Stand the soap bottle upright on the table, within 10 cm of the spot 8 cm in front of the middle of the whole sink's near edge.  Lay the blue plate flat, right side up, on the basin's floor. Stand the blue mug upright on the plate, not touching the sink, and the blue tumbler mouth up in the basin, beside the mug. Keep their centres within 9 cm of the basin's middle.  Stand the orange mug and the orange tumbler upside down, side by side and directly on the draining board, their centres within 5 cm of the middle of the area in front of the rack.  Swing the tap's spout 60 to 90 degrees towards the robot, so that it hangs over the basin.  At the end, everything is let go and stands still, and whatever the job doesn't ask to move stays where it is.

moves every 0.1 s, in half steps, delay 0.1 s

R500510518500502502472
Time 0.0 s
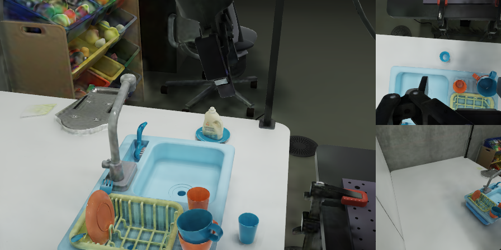C530 R514569392532594510487514402087e601458367

R499522536499504504472
R500536563499506506475
R498548581500508508485
R498554591500506508494
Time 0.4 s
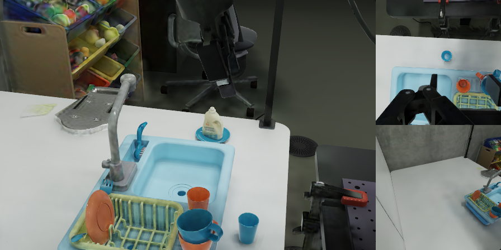C530 R514572398531595508483514402059e600458368

R498556593500506508500
R496556593500506508500
R496554593500506508500
R496542573500502508500
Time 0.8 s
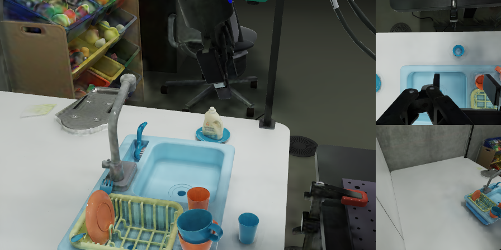C530 R514580411528596506477513403059e595458371

R495542575500502508500
R495542576500502508500
R495548587500504508500
R495540575501502506500
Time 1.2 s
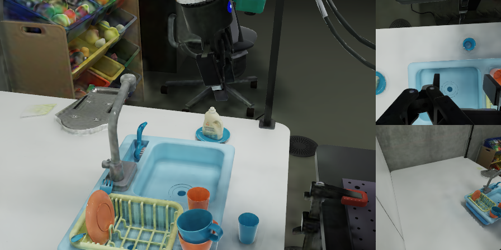C530 R514586421524597504474511404059e591459374

R494542578501502506500
R490542582501504506500
R488544591502504509500
R489536577501504506500
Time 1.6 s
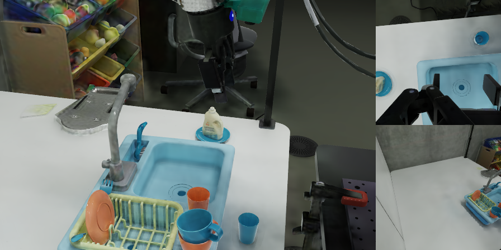C530 R514593431521598504470510405059e586461378

R488540579501504506500
R486542581500504508500
R484548589498506510500
R485540575498504508500
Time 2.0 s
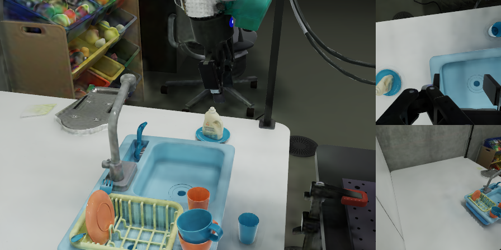C530 R515599441519598504467510406059e580463383

R486542579498504508500
R484544580498506508500
R482548588498506510500
R485540575498504508500
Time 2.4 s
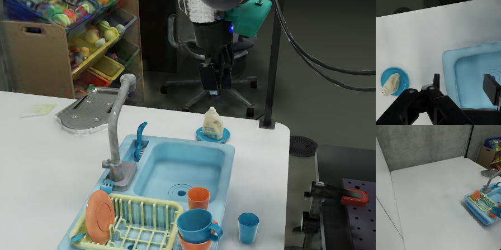C530 R514605451516599503463509408059e575467388

R486544579498504508500
R485546583498506510500
R483550593500508510500
R486540579500506508500
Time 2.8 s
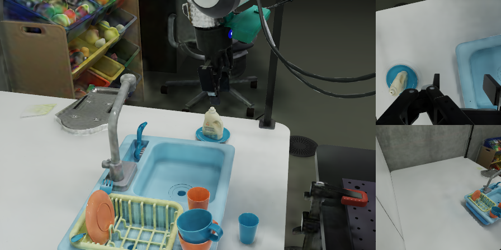C530 R514611461513599501459507409059e570471394

R486544581500504508500
R483546582500504510500
R483550593500506512500
R485542576498504510500
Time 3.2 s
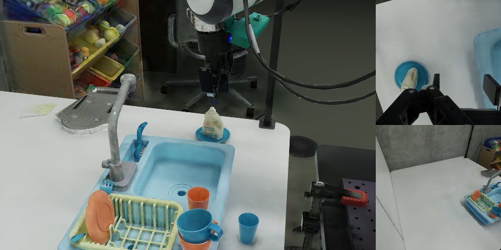C530 R514617472510599501455505411059e566476400

R484544580498504510500
R480548582500506510500
R478550589500506510500
R481544576500504510500
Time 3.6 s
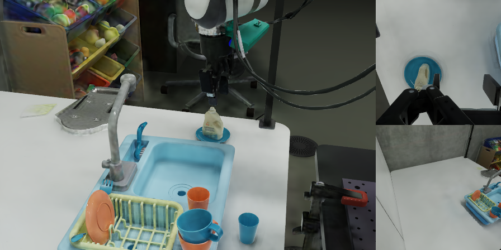C530 R515622482507600500452504412059e563482407

R482542572500504510500
R481538565500504510500
R480532559500502510500
R481528555500502508500
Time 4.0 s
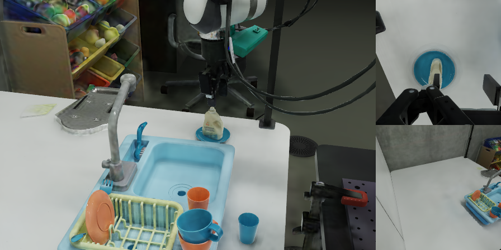C530 R515628491505600500449502414059e561488413

R480524547500502508500
R482520541500502508500
R482514529499500506500
R485512525499500506500
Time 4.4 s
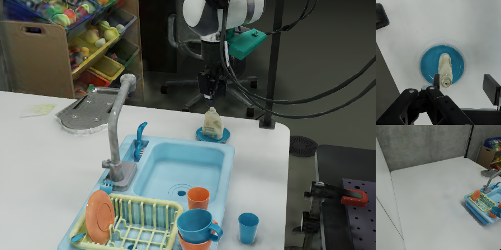C530 R514631496503600500448502415059e560492416

R485510524499500506500
R487510524499500506500
R489512526499500506500
R489512524499498506500
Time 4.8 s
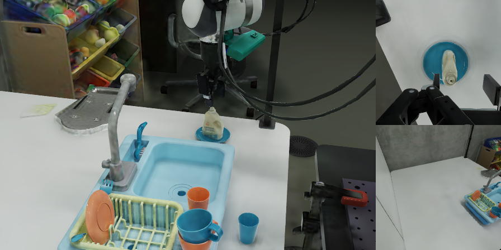C530 R513632498503600500447502415059e560494418

R488508518499498506500
R489506514499498506500
R488502510
R488502508
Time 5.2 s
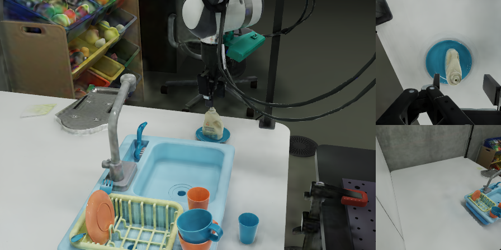C530 R514633499502600500447501415059e560495419

R488500508
R492502509
R495502507
R497502504
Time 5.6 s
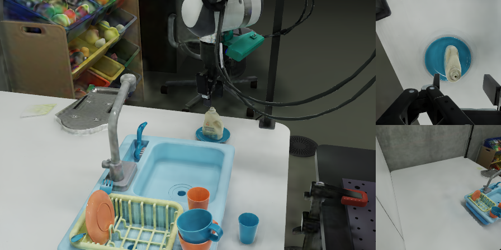C530 R512633500500600500447500415059e560496419

hold
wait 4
R502514500
R502530500
R504552503
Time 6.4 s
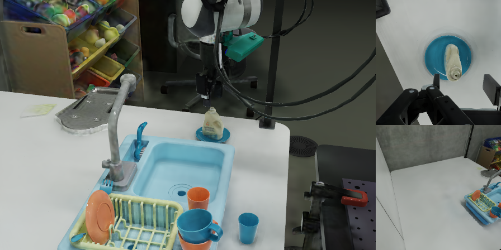C530 R512634500500600499448500415059e560497420

R501564506
R500558508
R498552510
R498542510
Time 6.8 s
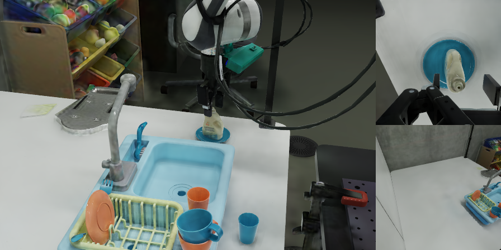C530 R513643500501600499447500415059e559502422

R496534509
R496528507
R496524507
R497518505
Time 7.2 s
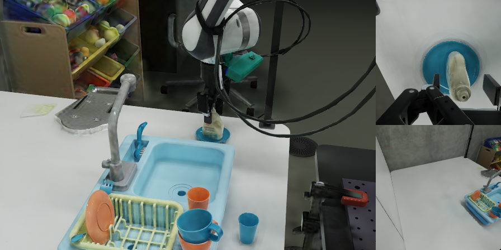C530 R513647500501600499447500415059e558505424

R499518506
R499518506
R499520506
R499516506
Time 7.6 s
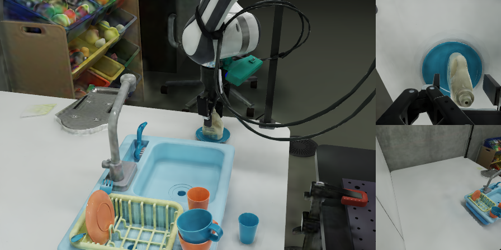C530 R513650500501600499447500415059e557507425

R497510505
R497506504
R497502504
R497500504
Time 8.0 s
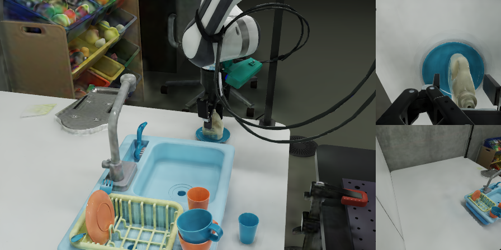C530 R513651501501600499447500415059e557508425

R497500504
hold
hold
hold
hold
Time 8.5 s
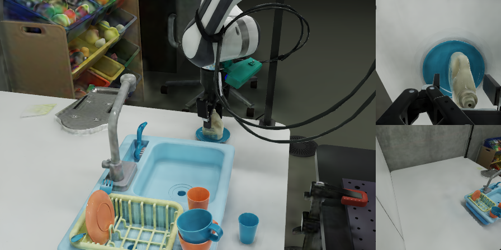C530 R513651501500600500447500415059e557508425

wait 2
R500500500500498500460
R500500500500498500460
R500500500500498500460
R500500500500500500460
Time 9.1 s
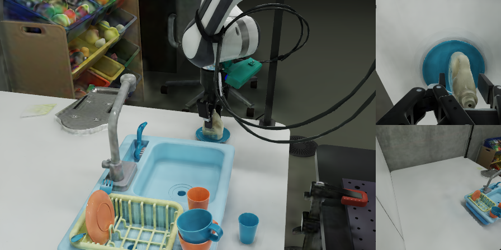C530 R513651501500600500448500415037e557508425

R500500500500500500463
R502500500500500500472
R500500500500500500474
R500500500500500500474
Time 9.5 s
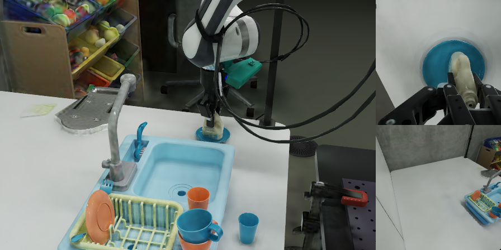C530 R513651501500600500448500415026e557507425

R500500500500500500474
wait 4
R503480495
R504462489
R513432458
R523404425
R535386389498498498490
R535404399
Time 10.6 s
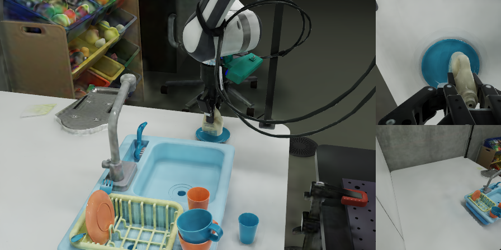C530 R513644498499600500448499414026e559501422

R542402382499496496490
R546416385501494496490
R550422384501492496490
R553426386501490496490
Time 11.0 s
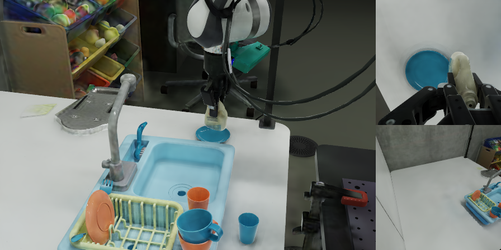C530 R514633484498600499451498413026e563489414

R547440409501492496490
R546442411503490496490
R545444409503488496490
R547442399503486496490
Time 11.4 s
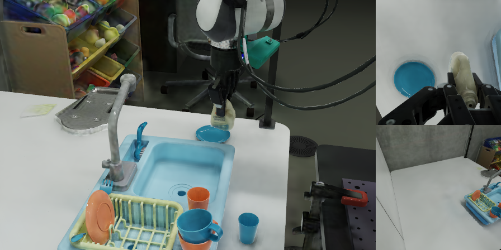C530 R518627474499600498455498411026e567479407

R542450415503488496490
R542446413503488496490
R542444411503486496490
R544440403502486498490
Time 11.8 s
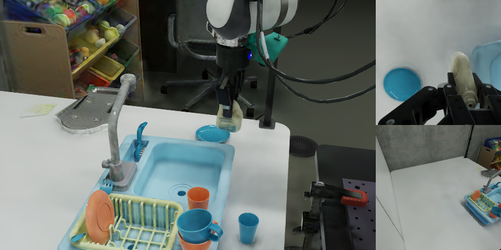C530 R521622463499600498460498408026e572473400

R541448418502490498490
R542446415502490498490
R542446411502488498490
R544444401502486498490
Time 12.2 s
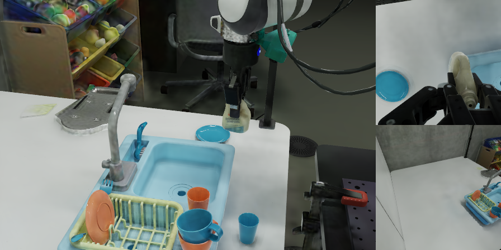C530 R524616453500600499466498406026e578467393

R539452416502490498490
R540454410502490498490
R542458404502490498490
R544460393500490498490
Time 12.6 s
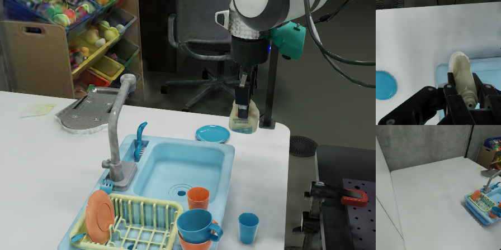C530 R527611443500600499474499404026e585463386

R539466410500494498490
R538494412500494498490
R538520414500494498490
R538542412500492498490
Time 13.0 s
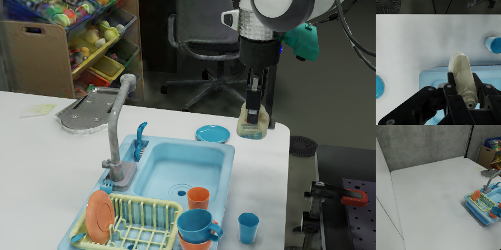C530 R530609432500600499479499402026e590460381

R531566429
R522582449
R517596467
R511580478
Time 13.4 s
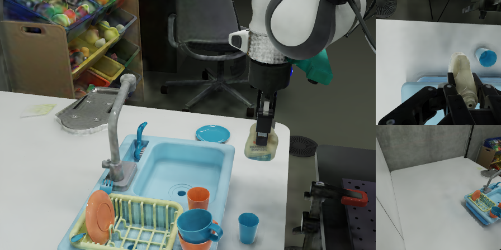C530 R533619425499600500483500402026e586462382

R507586483
R503590486
R500598492
R501580494
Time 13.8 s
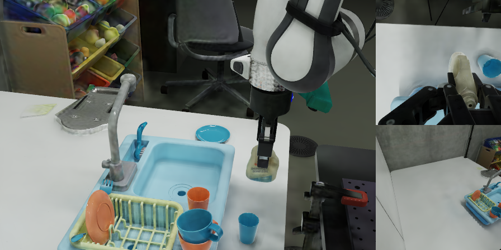C530 R534630423499600500482500402026e575467390

R502580498
R502572502
R502566502
R502558500
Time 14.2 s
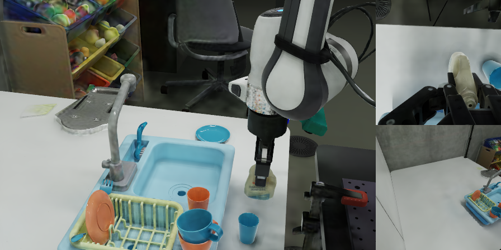C530 R534641423500600500482500402026e566474397

R504544501
R502536498
R502528498
R504524499
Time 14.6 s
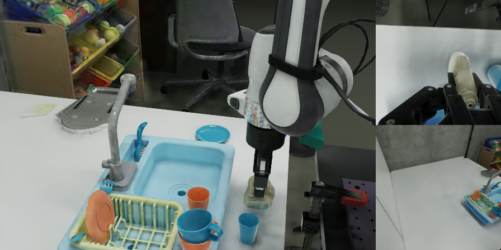C530 R534647423500600499482499402026e561479401

R504524499
R504522499
R504522499
R504522499
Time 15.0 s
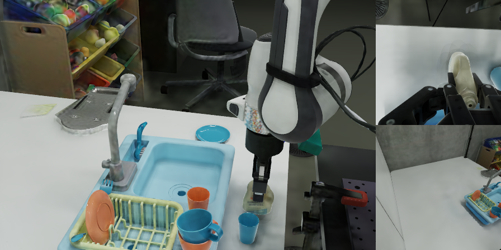C530 R534650423500600499482499402026e559482403

R504516499
R506510499
R506504499
R506500499
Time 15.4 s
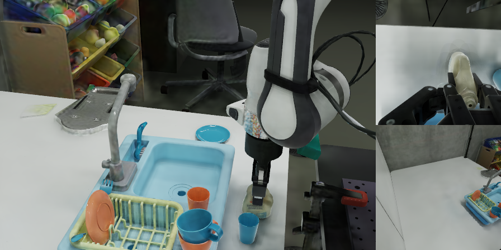C530 R534652423500600499481499402026e558484404

R505500497
R505500497
R505500497
R505500497
R505498497
R505498497
R505498497
R505498497
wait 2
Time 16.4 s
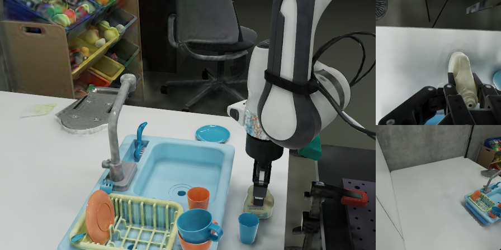C530 R534652423500600499481499402026e558484404

hold
hold
hold
R500498500500500500524
R500498500500500500524
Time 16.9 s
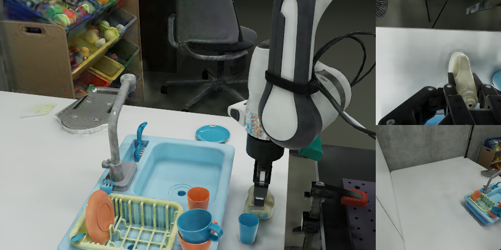C530 R534652422500600499481499402026e558484404

R500498500500500500524
R500498500500500500517
R498498502500500500508
hold
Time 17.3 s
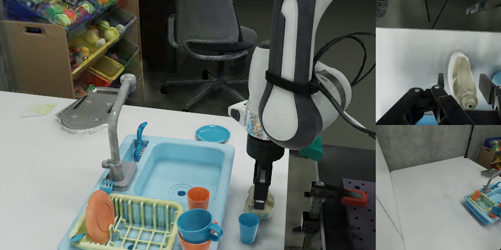C530 R535652422500600499481499402050e558484404

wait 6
R500480500500506500500
R500460500500514500500
R499428506500530498500
R499400506498542498500
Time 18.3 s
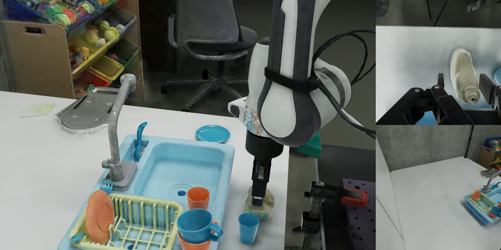C530 R534649424499600500477500403050e560481401

R493390517498552498538
R486388528498556498538
R481406543498558498536
R477428555498558498526
